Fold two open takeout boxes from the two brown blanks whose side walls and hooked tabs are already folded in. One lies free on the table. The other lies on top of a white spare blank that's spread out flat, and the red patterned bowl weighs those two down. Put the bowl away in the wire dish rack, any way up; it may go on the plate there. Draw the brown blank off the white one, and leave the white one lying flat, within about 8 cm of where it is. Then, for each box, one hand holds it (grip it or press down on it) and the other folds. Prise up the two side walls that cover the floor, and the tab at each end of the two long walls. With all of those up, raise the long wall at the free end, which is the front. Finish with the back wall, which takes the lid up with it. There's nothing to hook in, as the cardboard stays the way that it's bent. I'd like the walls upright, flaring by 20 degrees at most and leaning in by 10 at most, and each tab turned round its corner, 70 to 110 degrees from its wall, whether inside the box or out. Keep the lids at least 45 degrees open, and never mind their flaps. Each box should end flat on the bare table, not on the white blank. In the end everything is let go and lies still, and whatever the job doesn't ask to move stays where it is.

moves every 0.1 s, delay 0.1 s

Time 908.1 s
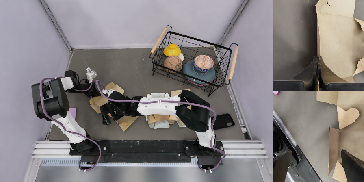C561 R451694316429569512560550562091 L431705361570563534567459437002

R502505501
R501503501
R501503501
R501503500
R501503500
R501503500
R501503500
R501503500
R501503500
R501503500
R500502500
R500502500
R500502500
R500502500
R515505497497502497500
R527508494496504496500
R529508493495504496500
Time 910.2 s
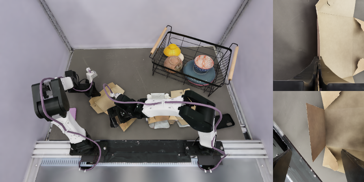C561 R462700313435576510566549557091 L431705360570563534567459437002

R512491499498503501500
R512494499498503501500
R514495498498503500500
R510492498
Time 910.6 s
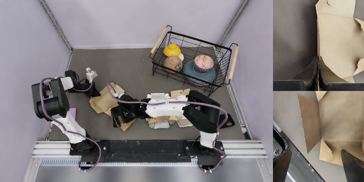C561 R466701312437577511568549554091 L431705360570563534567459437002

R504492499
R503494498
R502496498
R500497498
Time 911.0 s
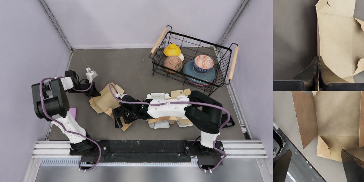C561 R468701312438578510570548553091 L431705360570563534567459437002

R497495498501501504500
R496494499501501504500
R497494500501501503500
R497493501501501503500
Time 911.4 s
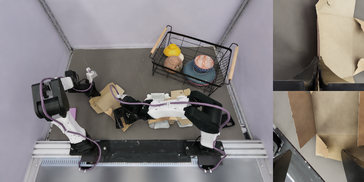C561 R468702311438578510570549553091 L431705360570563534567459437002

R497493501501501503500
R497493501501501503500
R497493501501501503500
R497493501501501503500
R498494501
R498494501
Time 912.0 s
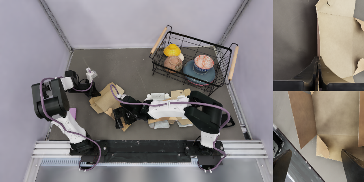C561 R468702311437577511569550552091 L431705360570563534567459437002

R499495501
R499497501
hold
hold
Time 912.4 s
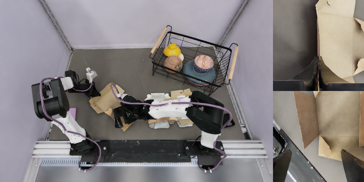C561 R468700312436576512569551552091 L431705360570563534567459437002

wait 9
R497502494
R493502489
R489501486
R487500485
R485497487
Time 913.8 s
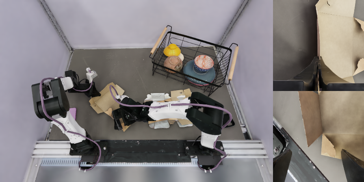C561 R467700309436576511568550553091 L431705360570563534567459437002

R483493490
R482490492
R483490492
R486496493
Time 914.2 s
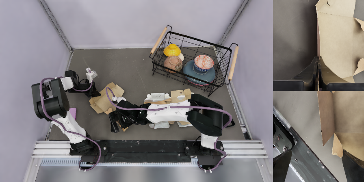C561 R462696305434574512567551553091 L431705360570563534567460437002

R489501494499501497500
R491505494499501496500
R494508496499501496500
R496508497499501497500
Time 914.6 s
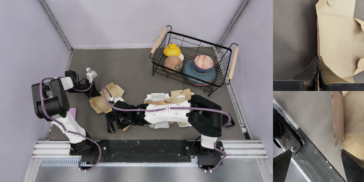C561 R459694304434574512567551553091 L431705360570563534567460437002

R497508499499501497500
R497508500
R497508499
R496508499
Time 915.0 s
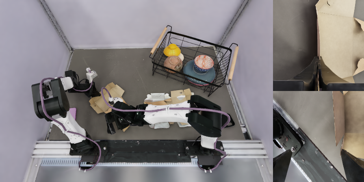C561 R459694303435575512568551553091 L431705360570563534567460437002

R497507499
R498504499
hold
hold
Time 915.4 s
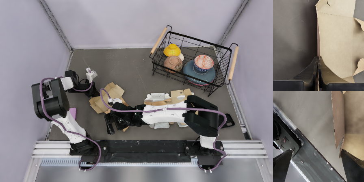C561 R459696303436576512569550552091 L431705360570563534567460437002

hold
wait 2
R505499509500499500500
R509497517500498500500
R501499530502498503500
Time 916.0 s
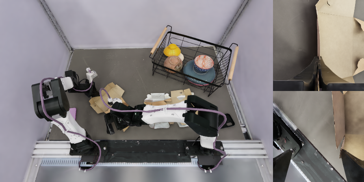C561 R458696303436576512569550552091 L431705360570563534567460437002

R492500538505497505500
R489499532505497506500
R481500530507496507500
R478499531507495509500
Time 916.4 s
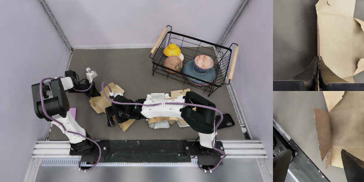C561 R458697314436575516570549552091 L431705360570563534567460437002

R474498534508495510500
R474497535508495511500
R483496530507496509500
R484494525507496509500
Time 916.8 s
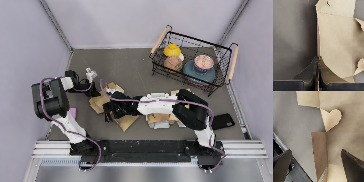C561 R452699322433571519567549555091 L431705360570563534567460437002

R484493520506496508500
R484493519506496508500
R486494518505496507500
R489495516505496506500
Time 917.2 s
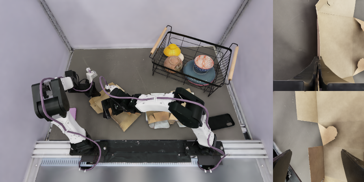C561 R449699327430568521565549558091 L431705360570563534567460437002

R491495515504497506500
R491497512504497506500
R491499509503497505500
R492499507502496504500
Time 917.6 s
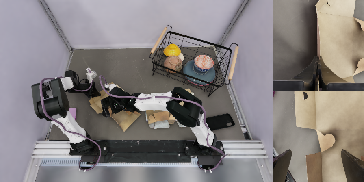C561 R447700330428566523564549559091 L431705360570563534567460437002

R493500506502497504500
R494499504502497504500
R495498504502497504500
R496498504502497504500
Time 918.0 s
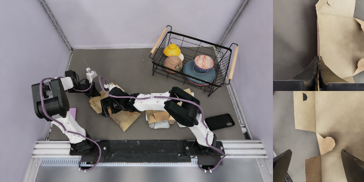C561 R446701330428566523564549559091 L431705360570563534567460437002

R497497504502497504500
R497497504502497504500
R497497503502497503500
R498497503501497503500
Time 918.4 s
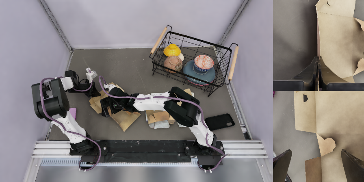C561 R446701330427565523563550560091 L431705360570563534567460437002

R499499503501498502500
R500499503
R500501502
hold
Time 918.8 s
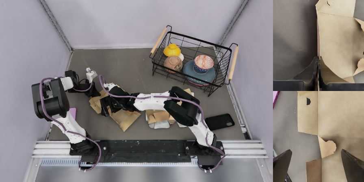C561 R445700331425563522561550562091 L431705360570563534567460437002

R501502499
R501502498
R501501499
R501501499
R501501499
R501501499
R502501499
R502501500
R502501500
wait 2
R501501499
hold
R501501499
R502501500
R500503498
R497505496
R495505493
R494505493
R492503492
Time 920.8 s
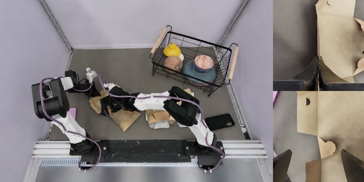C561 R445701331425563522560550562091 L431705360570563534567460437002

R491500490
R489497491
R488494492
R487491492
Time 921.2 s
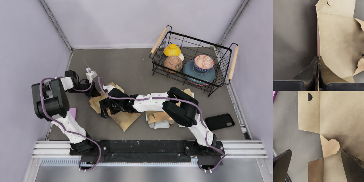C561 R444702329426564521560550562091 L431705360570563534567460437002

R485487491
R485483490
R484480489
R483480487500500503500
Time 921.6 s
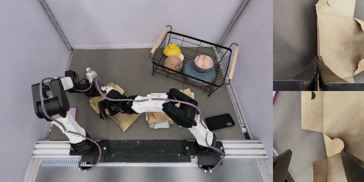C561 R443701327427565522562548562091 L431705360570563534567460437002

R483480486500500504500
R483482487500500504500
R486484491500500503500
R488484496501501503500
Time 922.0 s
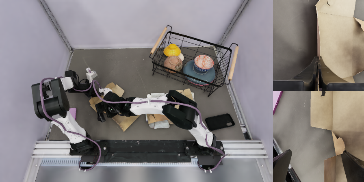C561 R441700323427565521561549562091 L431705360570563534567460437002

R490485500501501503500
R491487500501501503500
R491487500501501503500
R491487500501501503500
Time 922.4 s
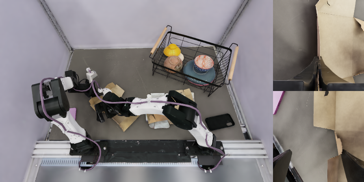C561 R440699322427565521561549562091 L431705360570563534567460437002

R491488500501501503500
R494492500
R497496500
hold
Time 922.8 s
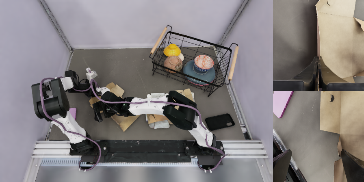C561 R438696322426563521560550562091 L431705360570563534567460437002

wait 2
R508499504
R516497508
R521493509505500494500
R525488509510500488500
R526480511515500484500
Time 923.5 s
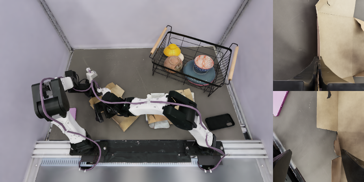C561 R440698322428566522562548562091 L431705360570563534567460437002

R527474513519499482500
R527473514521499481500
R529478510521498479500
R532484509520498478500
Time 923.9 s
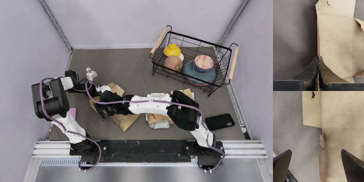C561 R446695326439573532569528566091 L431705360570563534567460437002

R534488510520498477500
R536490512520499476500
R535489514521499476500
R534490514521499476500
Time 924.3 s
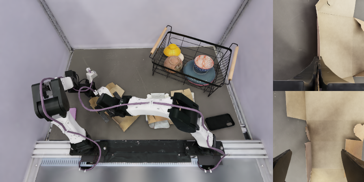C561 R453694328454577544572503570091 L431705360570563534567460437002

R534493513521499476500
R535498513520499475500
R535501513520499474500
R534502514520499474500
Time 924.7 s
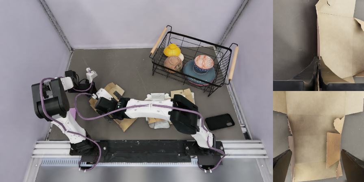C561 R459693330468576557569477569091 L431705360570563534567460437002

R534505514521500473500
R530513514516500478500
R527518514511500483500
R522518512506500488500
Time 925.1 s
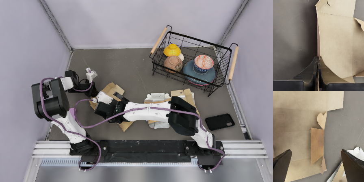C561 R465692333480570568563456564091 L431705360570563534567460437002

R521520511504500491500
R518519511503500493500
R516517509502500494500
R515515509502501494500
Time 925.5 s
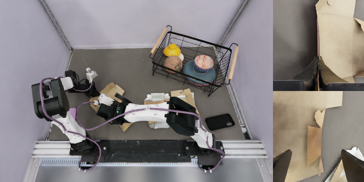C561 R467696334482570569560452564091 L431705360570563534567460437002

R513515509502501495500
R513516507502501495500
R515519507502501494500
R516520507501501493500
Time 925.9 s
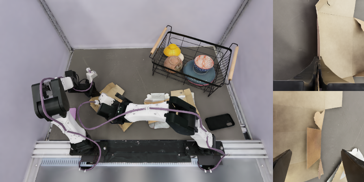C561 R467697334482569570560452564091 L431705360570563534567460437002

R516519507501501493500
R515517507501501493500
R515516505501500493500
R515516504501500493500
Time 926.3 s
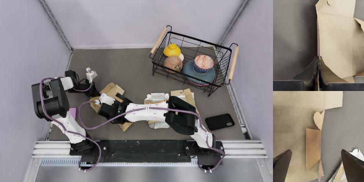C561 R468698335482569570561452563091 L431705360570563534567460437002

R515516504501500493500
R515515504501501493500
R513512504501501494500
R509507504501501496500
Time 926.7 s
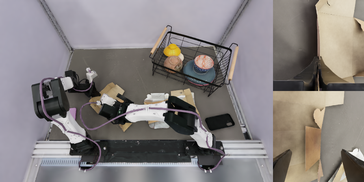C561 R470700335484569570559450563091 L431705360570563534567460437002

R505503502
hold
hold
hold
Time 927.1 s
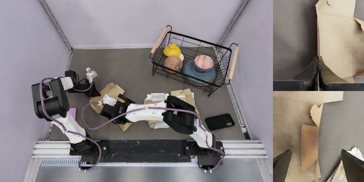C561 R472702336486569571558448563091 L431705360570563534567460437002

hold
R504499506
R510499513500501501500
R513498516
R513494517
R515490516
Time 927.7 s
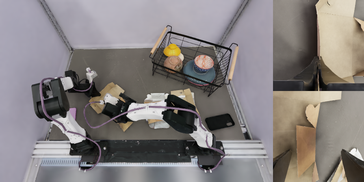C561 R474703339487569572558447561091 L431705361570563534567460437002

R516486516
R517482515
R516477515
R511474511498498502500
